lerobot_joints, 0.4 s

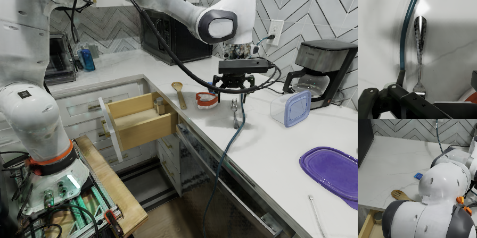R joints 8 21 -38 -103 13 122 -72, 579 -286 72, 1 -6 -100, -61 79 -6, 88. Camera 29 -605 418, 54 62 -57, 74 -67 -2
{"j1.pos": 7.9, "j2.pos": 21.3, "j3.pos": -37.6, "j4.pos": -102.6, "j5.pos": 13.1, "j6.pos": 122.1, "j7.pos": -72.3, "grip.pos": 100}

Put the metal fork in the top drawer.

{"j1.pos": 3.7, "j2.pos": 26.2, "j3.pos": -35.6, "j4.pos": -96.0, "j5.pos": 17.5, "j6.pos": 117.7, "j7.pos": -76.0, "grip.pos": 100}
